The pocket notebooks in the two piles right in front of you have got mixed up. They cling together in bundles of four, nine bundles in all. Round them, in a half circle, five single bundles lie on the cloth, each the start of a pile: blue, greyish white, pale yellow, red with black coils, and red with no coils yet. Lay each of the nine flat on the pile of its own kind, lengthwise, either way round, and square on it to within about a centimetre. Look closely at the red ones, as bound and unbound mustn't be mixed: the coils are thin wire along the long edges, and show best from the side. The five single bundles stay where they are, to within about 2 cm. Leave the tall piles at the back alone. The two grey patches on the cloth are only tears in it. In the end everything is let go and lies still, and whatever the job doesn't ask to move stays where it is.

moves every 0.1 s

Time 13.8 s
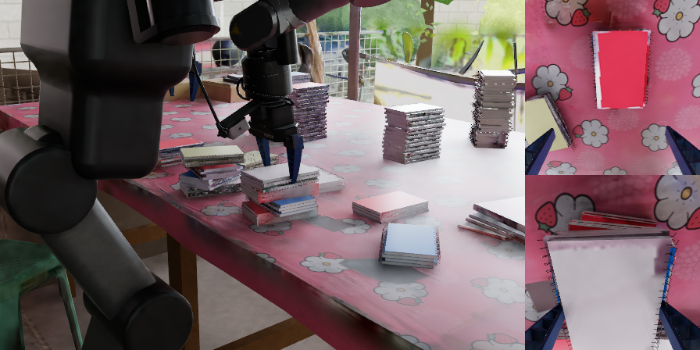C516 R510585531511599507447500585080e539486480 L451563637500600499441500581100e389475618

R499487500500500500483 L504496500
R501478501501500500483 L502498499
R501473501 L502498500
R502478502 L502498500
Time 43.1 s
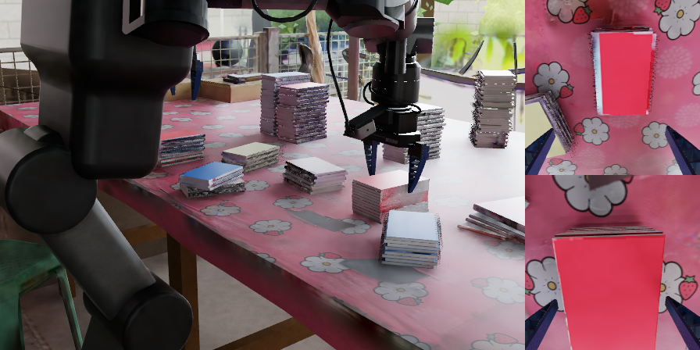C516 R564591533500600500447500585100e540497475 L451562637500600500440500580100e390474618

hold
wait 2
R499489501
R497478501
R475475512501496500500
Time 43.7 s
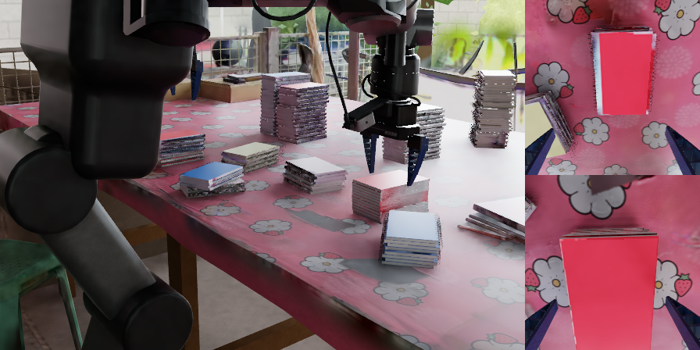C516 R562586534500600500446500584100e540495475 L451562637500600500440500580100e390474618

R452477521500492500500e499479506
R440485526500490500500e497483515
R439491527500490500500
R437497526500489500500
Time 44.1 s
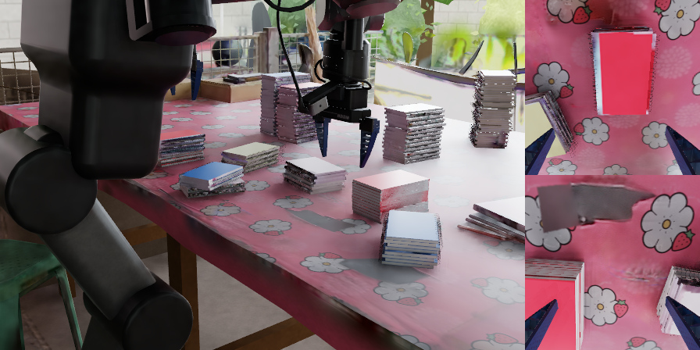C516 R538581544500600500437499578100e539490481 L451562637500600500440500580100e390474618

R437499526500489500500
R437501525500490500500
R437502525500490499500
R437503525500490500500
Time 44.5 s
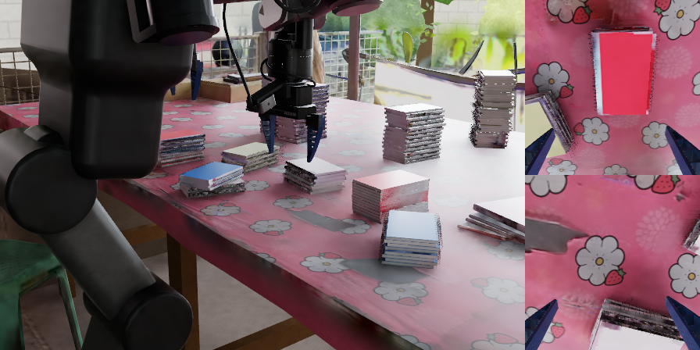C516 R512581555500600501427499569100e534491495 L451562637500600500440500580100e390474618

R437505525499490500500
R438506526500490499500
R438506527500490499500e466501545
R443507524500491500500e464501540
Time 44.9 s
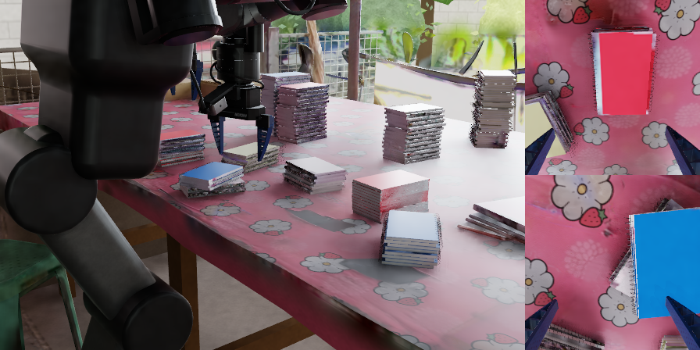C516 R487584565500600500418499558100e522493513 L451562637500600500440500580100e390474618

R449508521500492500500
R466508514500495500500
R479507508
R492504504
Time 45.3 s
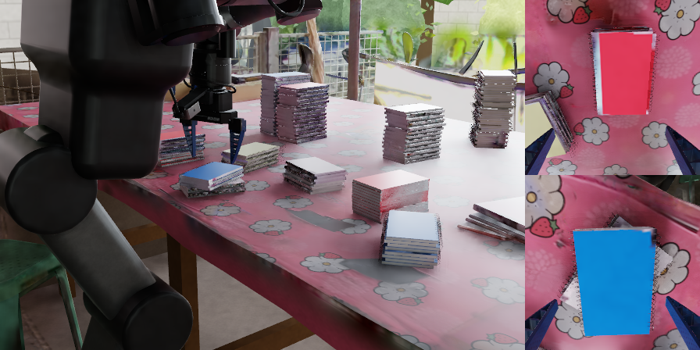C516 R474587571499600500415499553100e513495521 L451562637500600500440500580100e390474618

R498502501e495496504
Re497495502
hold
hold
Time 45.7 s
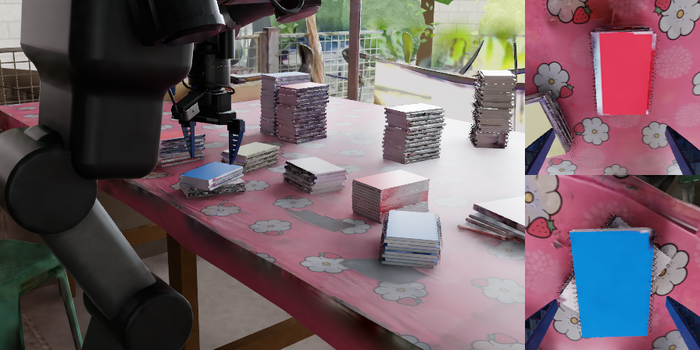C516 R474587571499600501415499553100e512494522 L451562637500600500440500580100e390474618

hold
R499507500
R498515500
R499519500
R500519499
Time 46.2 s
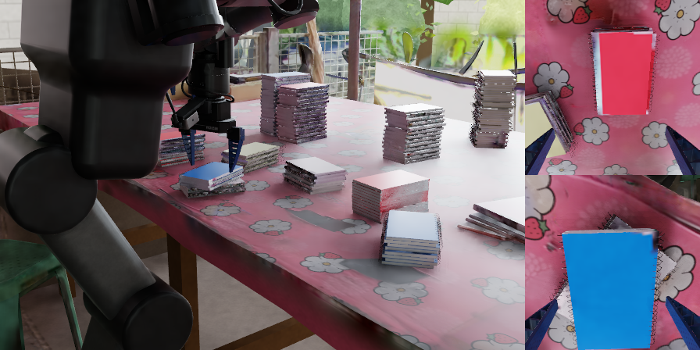C516 R473593571500600501415499553100e511497523 L451562637500600500440500580100e390474618

R500515499499500499492
R499512499499500500492
R499507500500500500465
R500503499500500500469
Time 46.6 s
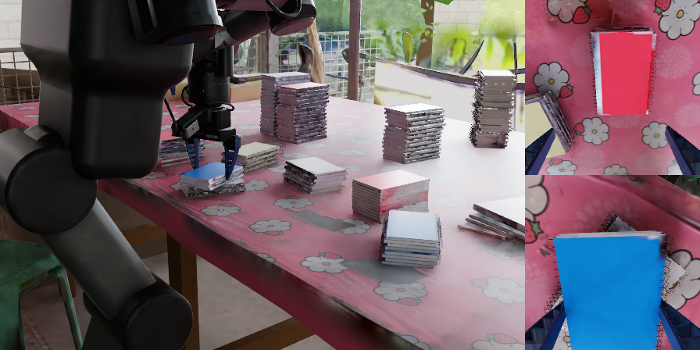C516 R473597571500600500415500553080e510499523 L451562637500600500440500580100e390474618

R499501499500500500483
R500501499500500500483
R500501499500500500483
R499494499
R499487500
R500478501
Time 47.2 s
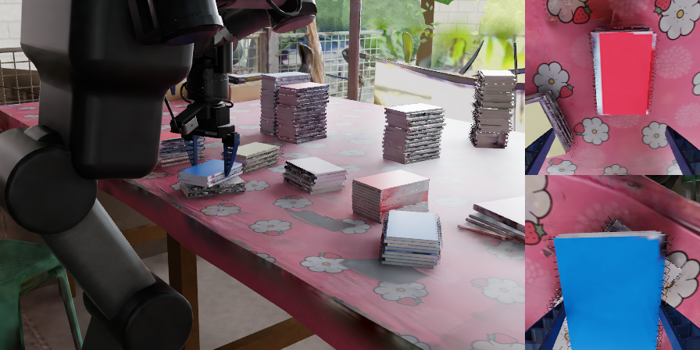C516 R473594571500600500415500553080e511497523 L451562637500600500440500580100e390474618

R501472501
R501478502
R501486502
R501493500
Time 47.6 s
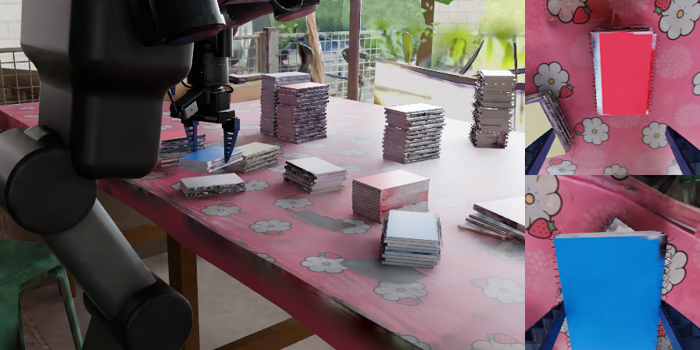C516 R473587571500600500415500553080e512493523 L451562637500600500440500580100e390474618

R501496501
R501498501
hold
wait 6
R507498493500499500490
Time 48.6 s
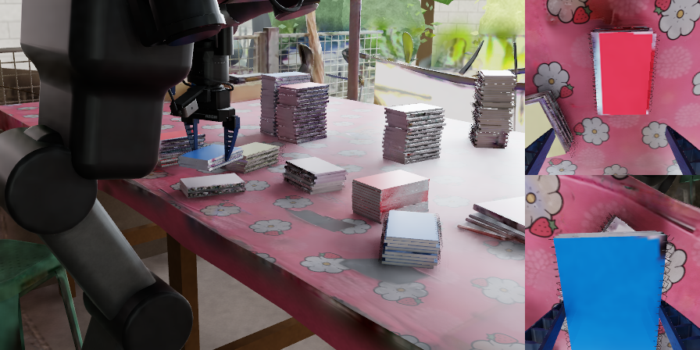C516 R474586571500600500415500553080e513492521 L451562637500600500440500580100e390474618

R513497487
R528495473500497500490
R540494461500495500490
R549493454500496500490
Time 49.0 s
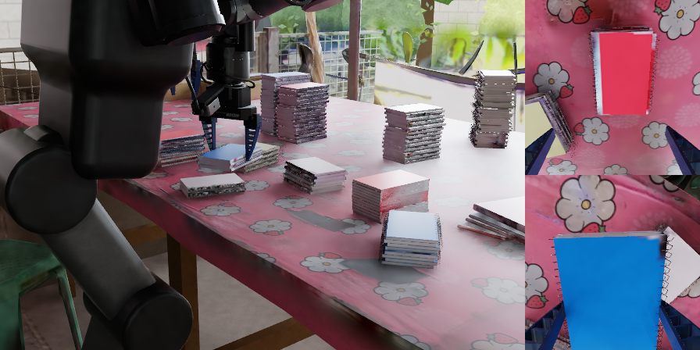C516 R487583559500600500412500548080e524488510 L451562637500600500440500580100e390474618

R549493452500496500490
R550494451499496500490
R549494450499496501490
R549495450500496501490
